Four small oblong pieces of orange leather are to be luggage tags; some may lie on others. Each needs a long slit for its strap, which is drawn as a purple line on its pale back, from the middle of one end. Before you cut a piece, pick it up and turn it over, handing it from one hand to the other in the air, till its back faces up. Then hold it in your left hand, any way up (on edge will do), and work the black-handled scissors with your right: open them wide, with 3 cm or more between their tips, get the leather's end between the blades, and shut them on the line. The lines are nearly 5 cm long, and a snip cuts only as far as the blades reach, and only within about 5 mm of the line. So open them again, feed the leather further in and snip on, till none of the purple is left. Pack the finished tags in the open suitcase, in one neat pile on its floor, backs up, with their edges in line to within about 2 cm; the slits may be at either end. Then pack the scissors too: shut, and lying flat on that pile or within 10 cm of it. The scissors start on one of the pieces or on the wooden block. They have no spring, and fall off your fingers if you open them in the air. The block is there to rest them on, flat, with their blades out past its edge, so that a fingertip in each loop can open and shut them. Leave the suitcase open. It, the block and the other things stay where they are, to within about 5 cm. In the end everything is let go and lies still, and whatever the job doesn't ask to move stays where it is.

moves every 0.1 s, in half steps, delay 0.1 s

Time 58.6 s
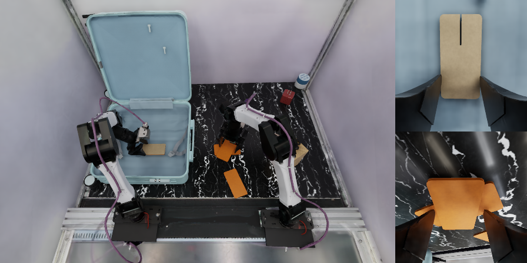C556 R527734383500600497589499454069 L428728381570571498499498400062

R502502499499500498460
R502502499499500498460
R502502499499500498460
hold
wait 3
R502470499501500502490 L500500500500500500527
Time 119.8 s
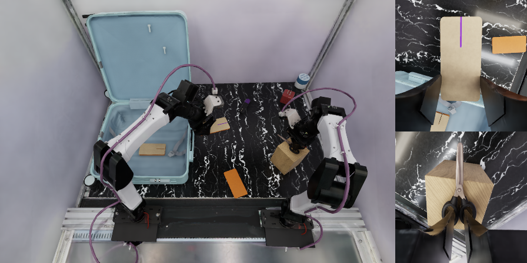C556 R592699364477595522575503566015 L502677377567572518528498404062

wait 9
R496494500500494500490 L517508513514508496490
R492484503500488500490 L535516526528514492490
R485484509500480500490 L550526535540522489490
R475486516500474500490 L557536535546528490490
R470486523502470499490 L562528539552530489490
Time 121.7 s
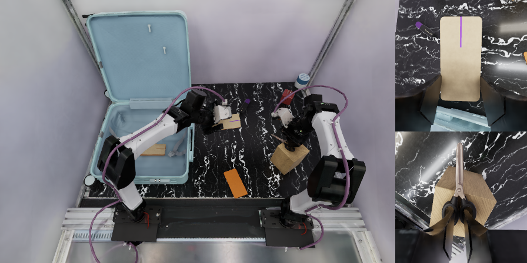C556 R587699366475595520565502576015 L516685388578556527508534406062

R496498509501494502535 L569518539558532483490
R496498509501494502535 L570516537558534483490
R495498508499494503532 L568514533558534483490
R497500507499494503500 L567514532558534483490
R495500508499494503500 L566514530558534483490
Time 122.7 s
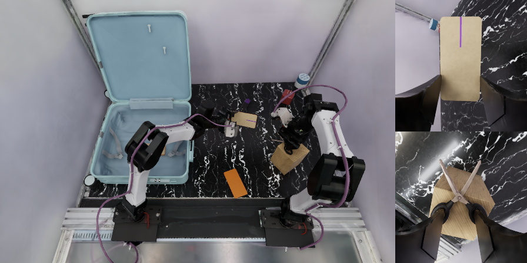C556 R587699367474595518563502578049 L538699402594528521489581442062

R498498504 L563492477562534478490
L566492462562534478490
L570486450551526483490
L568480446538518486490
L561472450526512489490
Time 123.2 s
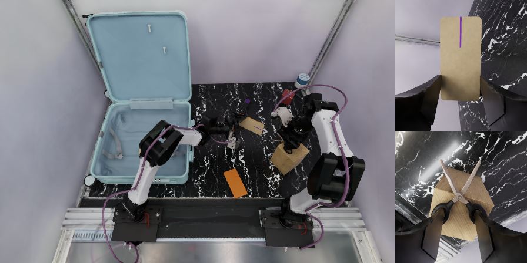C556 R587699367473595519562502578049 L548705398598516510488594469062

L542470469518506491490
L529478482512500493490
L523492491507496496490
L521498489503494498490
L523500488
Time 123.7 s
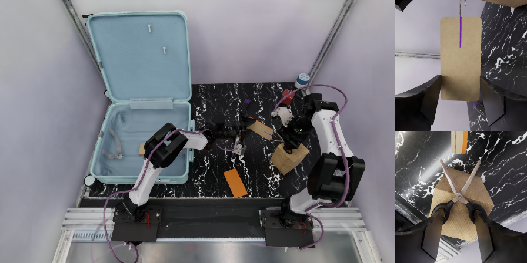C556 R587699367473595519562502578049 L556701392599511505490597478062

L520500487
L518498491
L516500495502494499490
L516500495502494499490
L514500496
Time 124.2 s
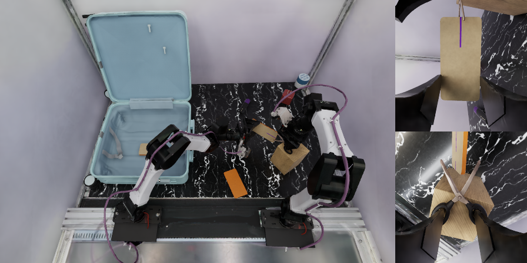C556 R587699367473595519562502578049 L560701389599511504491597478062

L511500498
L506500501
L502500503
L502500503
hold
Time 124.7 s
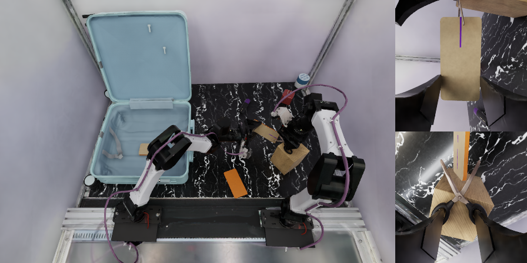C556 R587699367473595519562502578049 L561701388599511505491597479062

hold
hold
hold
hold
hold
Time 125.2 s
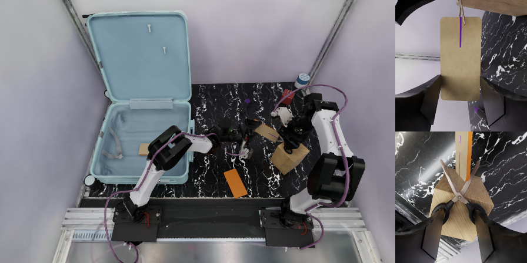C556 R587699368473595519562502578049 L561701388599510507491597479062

hold
R500500500502500499460
R500500500502500499460
R500500500502500499462
R504500495499502498473 L497504502
R512502493498502497473 L491506512
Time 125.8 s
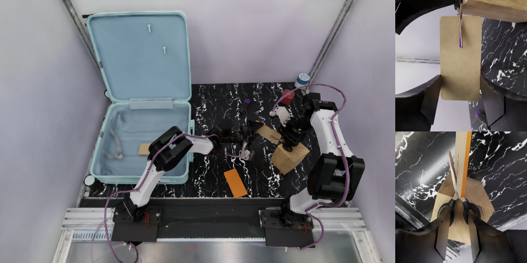C556 R585698368471594519561502579028 L563700386599509505492598480062

R519502493497504492473 L484510524498494504490
R529504489494506487522 L483514529496490505490
R529504487494506487523 L486516527497490507490
R529504487494506487522 L490516525497490507490
R513502490497502495500 L496512512496494505490
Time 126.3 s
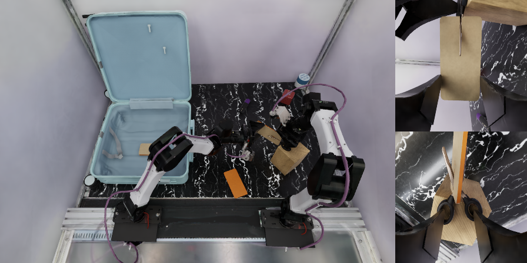C556 R586698369472594520562501579047 L563700386600509505492598480062

R496500493 L506508494
R490500495 L509506488
R488500496 L510504486
R488500496498498504460 L509504485
R488500496498498504460 L510504486
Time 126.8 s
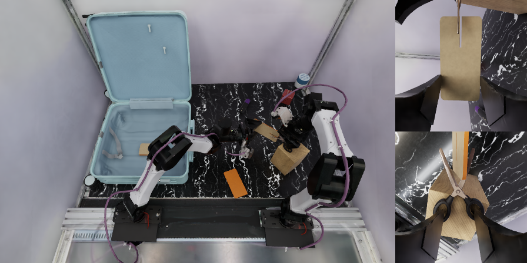C556 R588699368475595520563500578043 L561701389599510508492597479062

R491500496500498504462 L509500488
R493500500500500504486 L508498490
R493500500500500504486 L504498495
R493500500500500504487
R493500500
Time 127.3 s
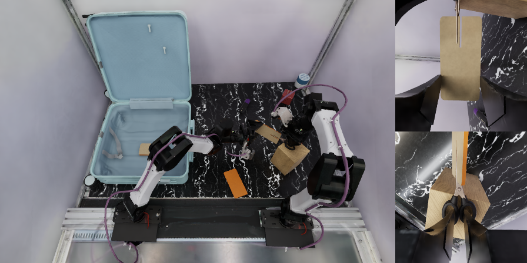C556 R588699368475595519563501578014 L563701387599511507491597479062

R493500500
R497500502
hold
hold
hold
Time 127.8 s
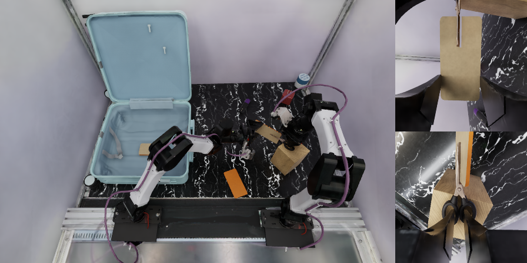C556 R587699367473595518562502578014 L563701387599511507491597479062

hold
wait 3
R510496496 L476500518
R515494491 L452500537
R518492487 L442500543
R522492479 L418494546497496502490
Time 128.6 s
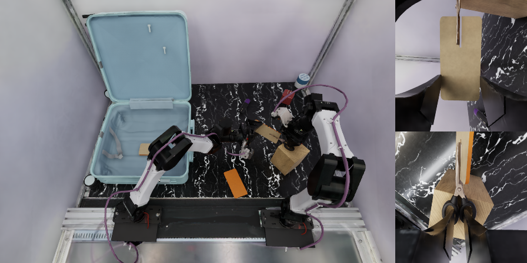C556 R587698367473594519563502578014 L561701389599511506491597478062

R524494474499498498490 L408488534493494504490
R520498471 L417476511492496503490
R522500470 L423442489491496501490
R520502468 L422420478488492500490
R520502471 L425426471485492502490
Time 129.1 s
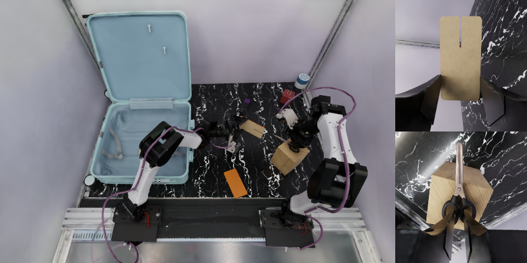C556 R591697364474594521564500577014 L547705396598515510488595472062

R512506478 L420434470480488503490
R505510485 L413450474475486506490
R501514490 L414470476473486510490
R500510493 L411472478472484512490
R502504496 L408470477472482512490
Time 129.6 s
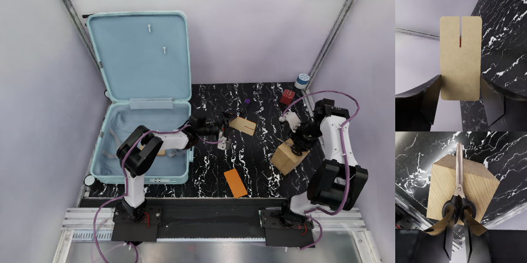C556 R593698361474595520563501577014 L534693391597518514489592462062

L413478474472482512490
R502502499502498499514 L406484474471482513490
R503502501502498499508 L404490475468482513490
R503502501502498499507 L407500475469482515490
R503492501505498497500 L401506474466484514490
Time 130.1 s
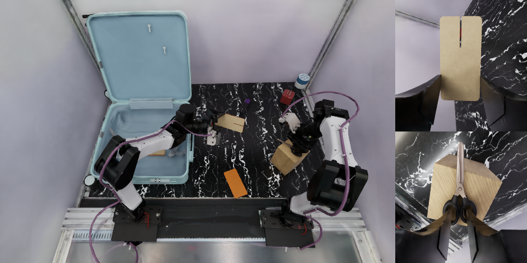C556 R593698360474594519563501578023 L518684388595525521489585448062

R502484499508498497500 L400508472466484514490
R501478497511500495500 L407516471466486514490
R501474497513500494500 L404520467466488514490
R500472496513500494500 L405524465463492513490
R501478497510500496500 L412526465465494512490
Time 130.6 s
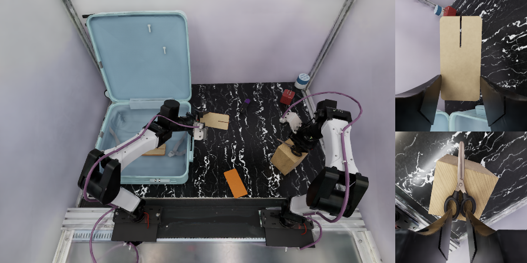C556 R593695360476594525562495578022 L501681388590534528492576435062

R498478497510500496500 L408526465464496510490
R498478497510502496500 L411520466468498508490
R495478496510502496500 L419512468474500507490
R469478491502508496500 L420504470475500506490
R440482488495514496500 L425502466477502505490
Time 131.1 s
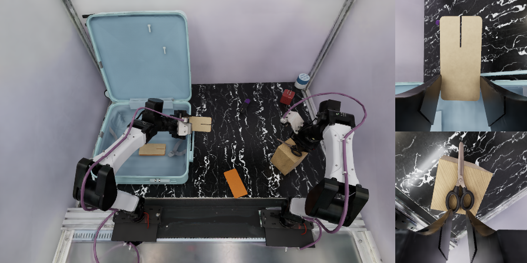C556 R592690359478592532562487578022 L483686387585545528494560420062

R422486485489518497500 L427504465477502505490
R418492478485526495540 L424506465477502505490
R425498474482534494540 L426508461474504504490
R425502471481538493540 L426510461474504504490
R427512470480540491528 L427516463472504504490
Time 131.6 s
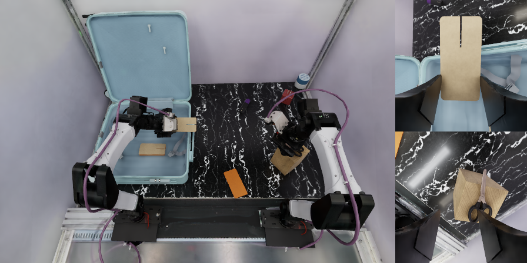C556 R576688357479593530563490577062 L467686386581552528498550413062

R429518469480542491523 L429524462469504503490
R430526471480544491512 L430526459468504501490
R458524481485538491500 L457518461475506497490
R457532484484538489500 L460518459475506497490
R451536486485536488500 L461520460475506497490
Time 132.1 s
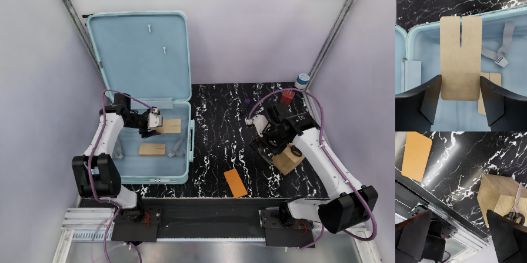C556 R560690351482596523572497569087 L451689386576560524500538407062

R435540482485536488500 L447524464470504497490
R449534489489528490500 L459520469475502497490
R453538496492532491500 L464530466473504498490
R451544500492534491500 L465538463472506501490
R439556496491536489500 L453550466469504503490
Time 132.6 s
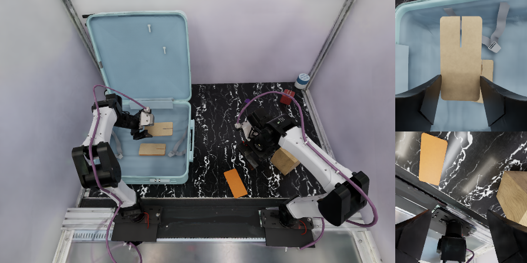C556 R550695346487598515580501560087 L442693385575563519501527404062

R432570493489534490500 L448564469468502506490
R439578496491536489500 L456572466468504506490
R443582500492536491500 L466572467468506506490
R446586503494534490500 L473574467470506505490
R448590504495532492500 L474576469470506505490
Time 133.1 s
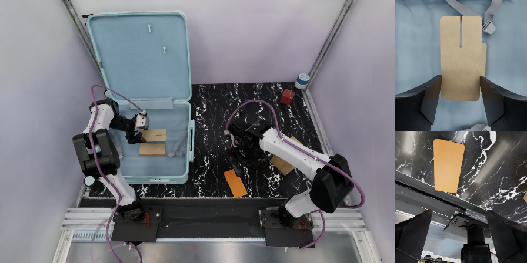C556 R538707342492600505588504548087 L433705385572569509501512401062

R451588505496530493500 L477570470474504504490
R464568506500524496500 L483554473480504503490
R473560510502518496500 L490548473487504501490
R483554511505512497500 L498542471490504499490
R486554508504508495500 L503544467489504497490
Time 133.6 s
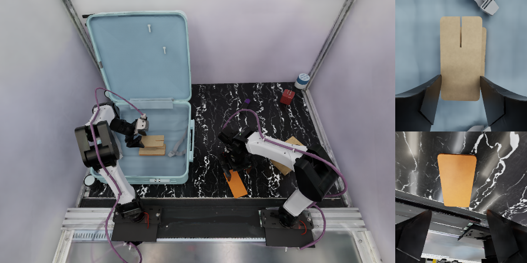C556 R532719341495600502593504537087 L428716385569572503500504400062

R492552505504506495500 L505544466488504496490
R492546505504506495500 L504538469488504496490
R493538507504504495500 L506532468488504496490
R493534507504504495500 L506528468490504495490
R494534506503504493500 L507526465490504495490
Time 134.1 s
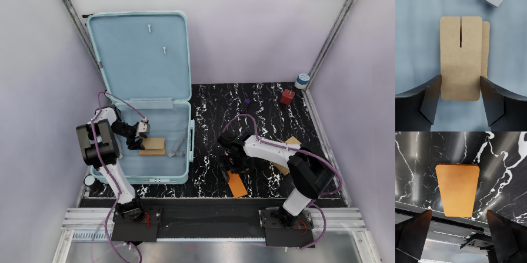C556 R531726341495600502593504535087 L428722385569573503500504400062

R497534502503504493500 L507526465487504494490
R498534501502504492500 L508526464487502494490
R498528501503504493500 L508520464487502494490
R499522503503504493500 L508516464487502494490
R499518503503504493500 L508510464487502494490
